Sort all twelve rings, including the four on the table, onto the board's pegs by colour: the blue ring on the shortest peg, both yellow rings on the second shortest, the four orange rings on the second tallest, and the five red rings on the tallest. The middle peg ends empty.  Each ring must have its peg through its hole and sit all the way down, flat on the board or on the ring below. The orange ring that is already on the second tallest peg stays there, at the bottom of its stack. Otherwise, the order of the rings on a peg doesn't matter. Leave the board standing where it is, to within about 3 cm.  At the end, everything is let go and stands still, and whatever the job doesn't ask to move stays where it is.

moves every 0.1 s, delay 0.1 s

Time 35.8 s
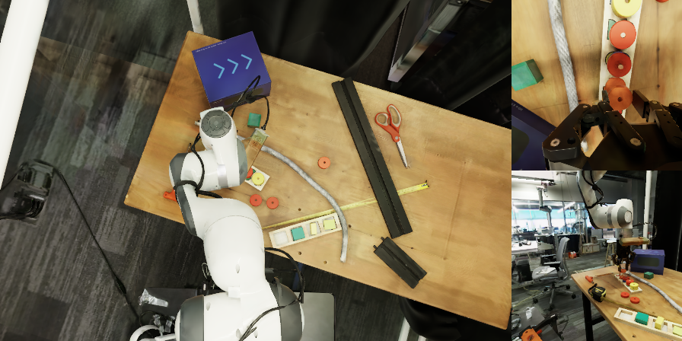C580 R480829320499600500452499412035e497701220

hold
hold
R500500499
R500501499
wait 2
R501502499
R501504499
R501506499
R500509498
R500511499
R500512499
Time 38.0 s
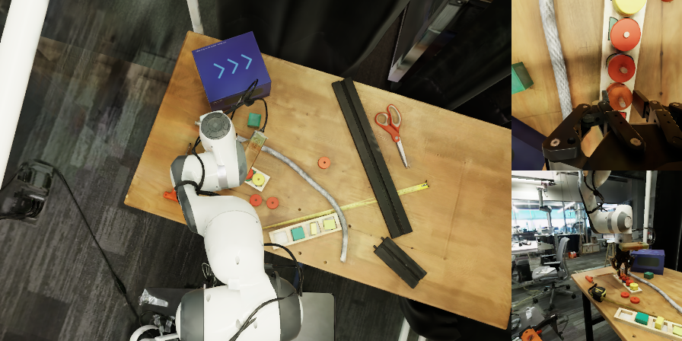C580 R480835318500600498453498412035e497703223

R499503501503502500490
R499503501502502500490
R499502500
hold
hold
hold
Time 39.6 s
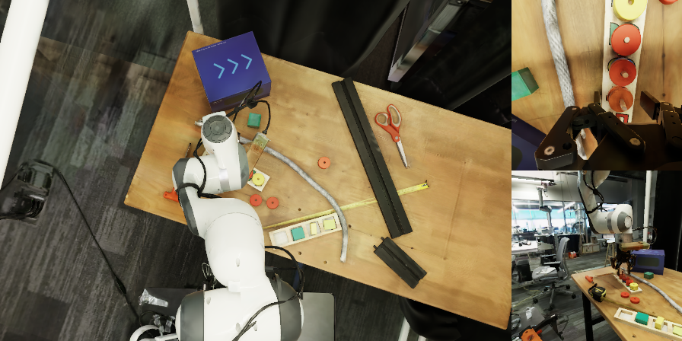C580 R483834318501600500450501413055e497702221

R515496486500501501500
R514498487
R512499489
R509498491
R506500493500500502500
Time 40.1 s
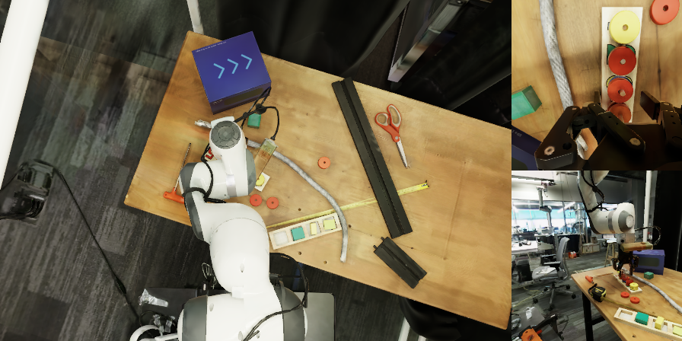C580 R487834315502600500448501414055e498700219

R504502495
R503504496
R502504496
R501503497
R501502498
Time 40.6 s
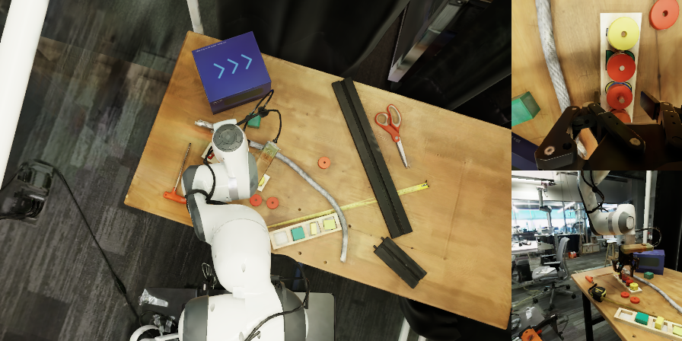C580 R489835313502600500448501415055e498700219

hold
hold
hold
hold
R497500500
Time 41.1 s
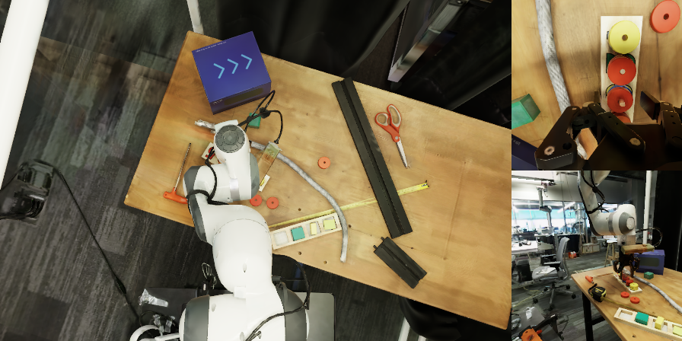C580 R490836313501600500448501414055e499700219

R496500500
R497500500
R498500500
R499500500500500500465
R499500500500500500465
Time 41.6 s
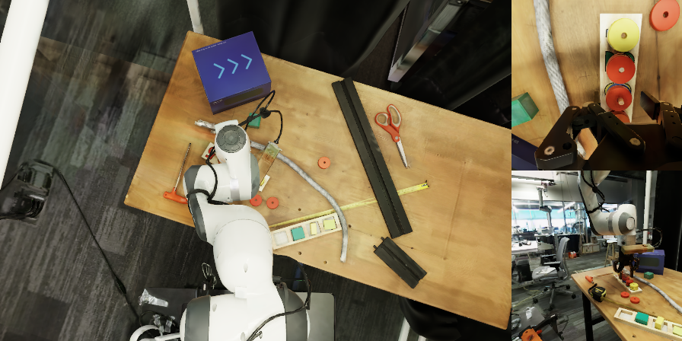C580 R489836313500600500448500414052e499700219

R499500500500500500468
R500500500500500500478
R500495499500500500485
R500489498500500500485
R499481496500500500485
R499475494
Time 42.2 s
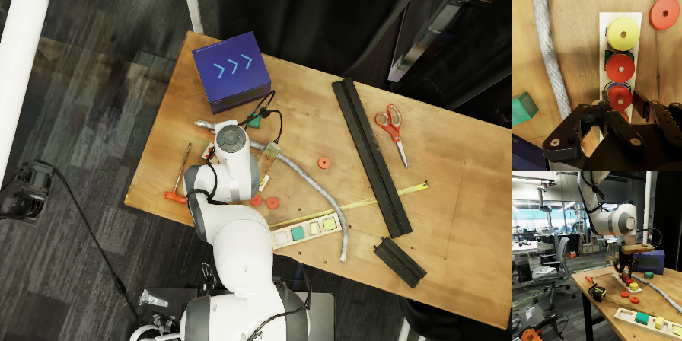C580 R488835314500600501448500414035e499699218

R499471493
R499469492
R490470499
R481472505
R473479513
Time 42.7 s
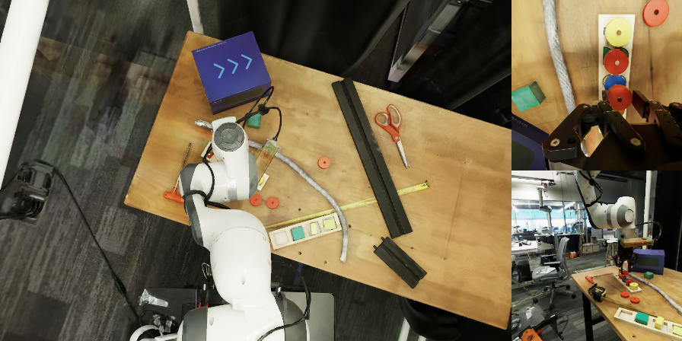C580 R486826314499600502449502414035e498697215

R470485517497501499490
R473491518497502499490
R477497518497502499490
R481500517497502498490
R485502516497502498490
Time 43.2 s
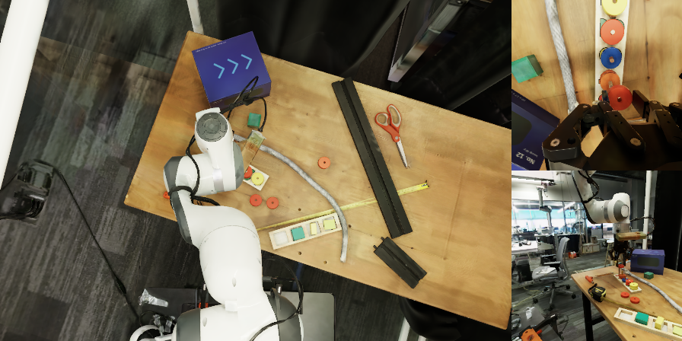C580 R476822319498600502450501413035e496698216

R488501514498502498490
R491501512498502497490
R494500509498502497490
R496502508498502497490
R497505507498502497490
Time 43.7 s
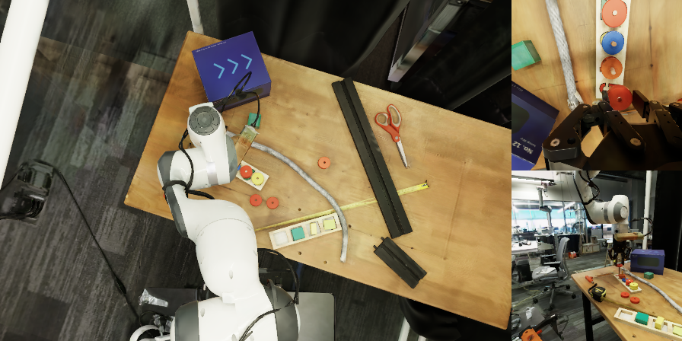C580 R472823322497600502449500414035e495700219

R497507507498502497490
R498507506498501497490
R499505506498501496490
R500502506498501496490
R501501506499501496490
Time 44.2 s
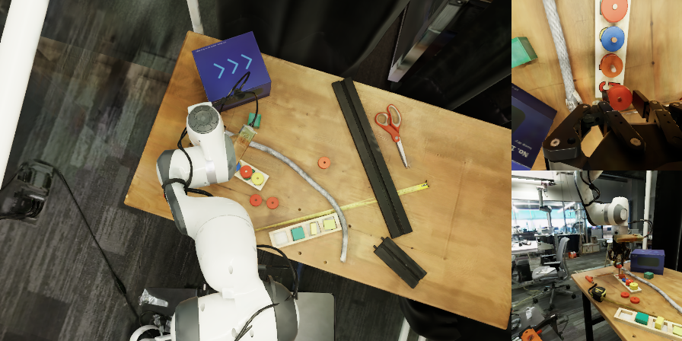C580 R471825322497600501449499414035e495701220

R502500505499501496490
R502500505499501496490
R502500504498501496490
R502500503499501497490
R502500502
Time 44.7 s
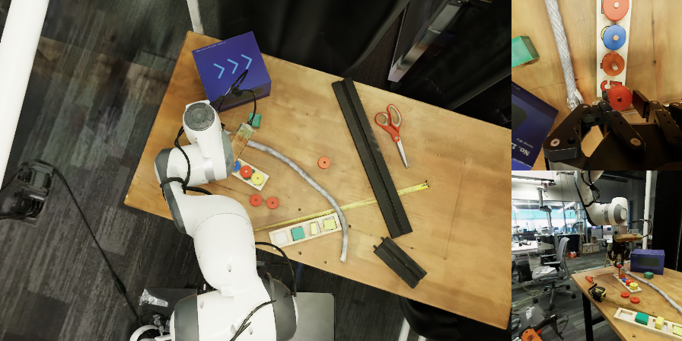C580 R471825324500600500449500414035e494702221

R502501501
R502500499
hold
hold
hold
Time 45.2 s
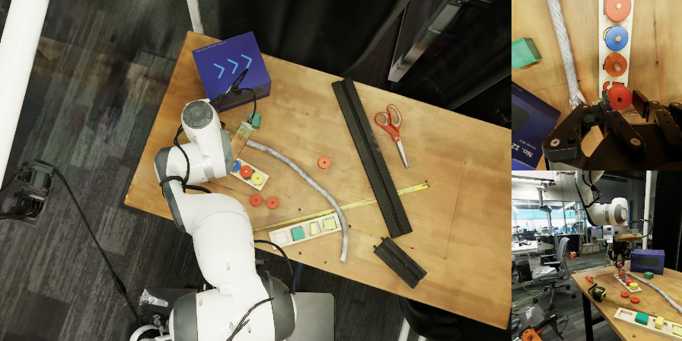C580 R471825324501600500448500414035e494702222

hold
R499499499
R499500499
R499500500
hold
R499500501
hold
R498500502
R498500502
R499501502
R499501502
R500502502
R500502502
R500502502
R500502502
R500503502
R500503502
R500503502
R500502501
hold
R500501500
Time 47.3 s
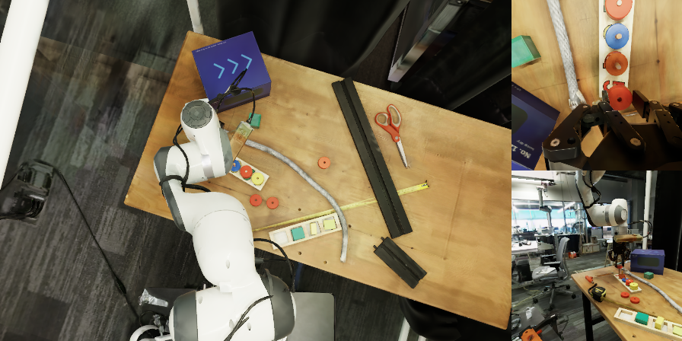C580 R471826324501600500448500414035e494703223

hold
R500501501
R500502500
R500503500
R500506500
R500508500
R499510500
R499511500
R500509500
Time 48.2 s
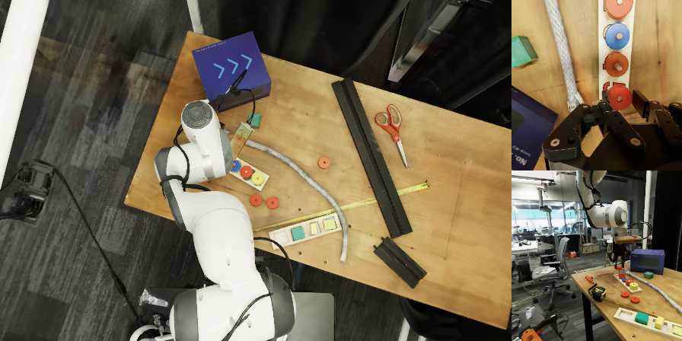C580 R471829324501600499448500414035e494704224

R500509500
R500509500
R500508500
R499509499
R499509499
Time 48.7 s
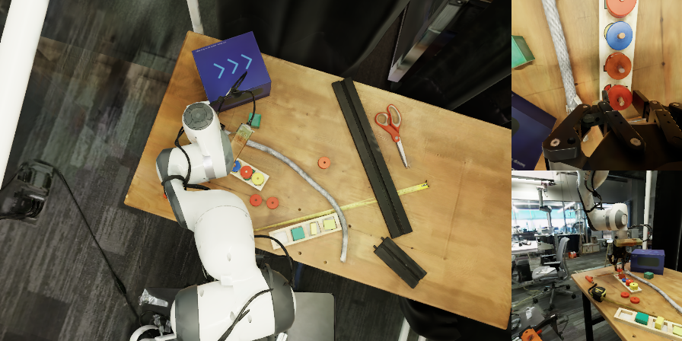C580 R471832324501600499448500414035e494705225

R499508499
R500509499
R500509498
R500509498
R500509498
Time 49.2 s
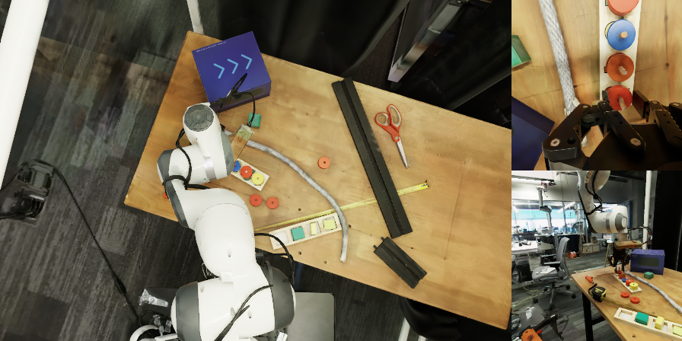C580 R471835324501600499448500414035e494706227

R500510498
R500507498
R500506498
R500505498
R500504498
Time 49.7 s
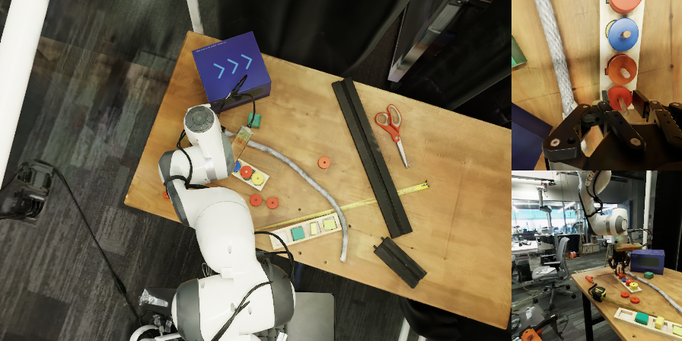C580 R471837324500600499448499414035e494707228

R500502498
R500501498
R500501498
R500501498
R500501497
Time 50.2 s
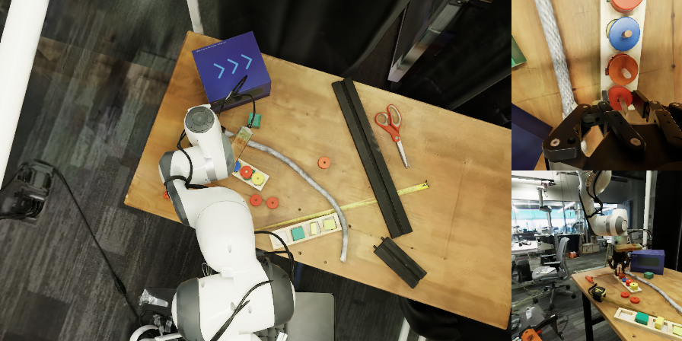C580 R471838324500600500448500414035e494708228

R500500497
R500499497
R500499497
R500499497
R500499497
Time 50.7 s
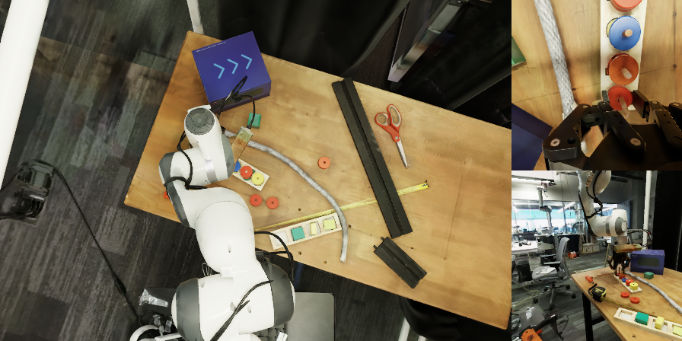C580 R470838324500600501448501414035e494708228

R500499497
R501499497
R501499498499500500520
R501498499499500500520
R502492499499500500520
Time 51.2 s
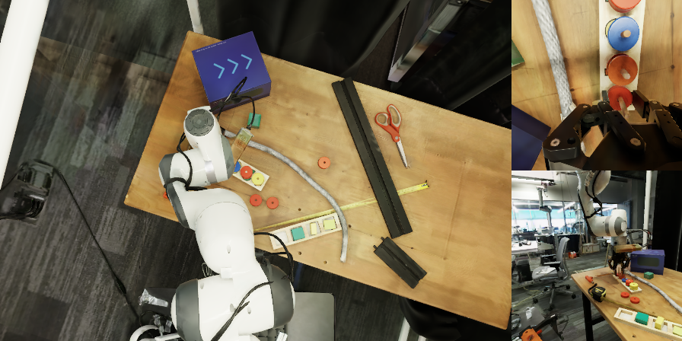C580 R470838323500600500448500414044e494707227

R503485499499500501511
R513480493
R523478486
R534483478
R541488473
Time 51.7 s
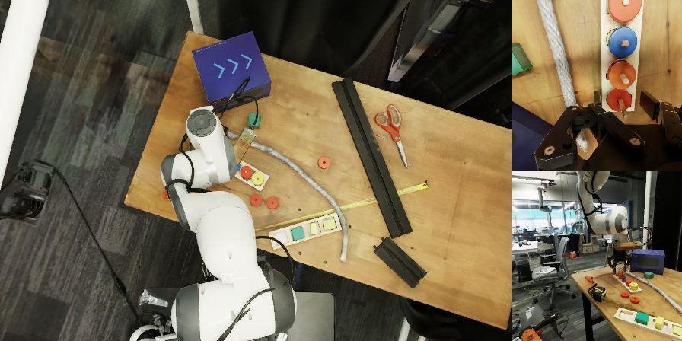C580 R474835323501600501448502415055e495705225

R531492477
R529494478
R526495481500498503500
R525496482501498503500
R518496488501499503500
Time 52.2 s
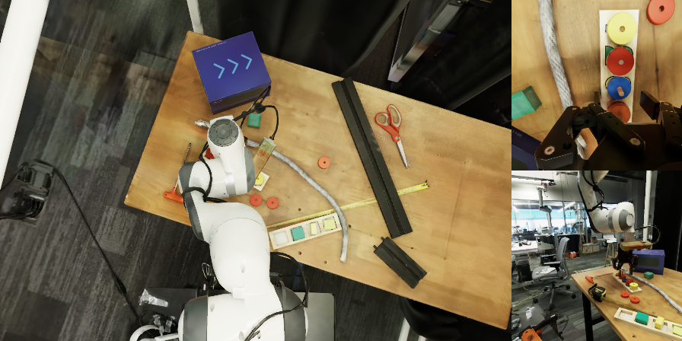C580 R489833313503600499448500415055e499700219

R514497490501499503500
R511497492501499504500
R510497494501498504500
R510497495501498504500
R508497497501499503500
